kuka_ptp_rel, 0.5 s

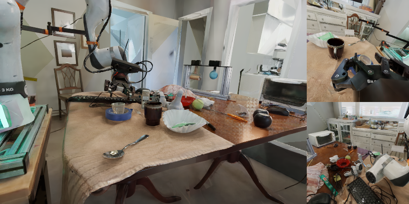R joints 23 29 2 -128 -47 93 -29, 374 -27 100, -23 -91 -34, -96 17 22, 68. Camera 197 -658 236, 46 86 -23, 89 -46 6

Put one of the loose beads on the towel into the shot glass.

PTP_REL {A1 -10.15, A2 -12.04, A3 -1.51, A4 -6.31, A5 7.74, A6 30.01, A7 -13.97}
GRIP(67.9)
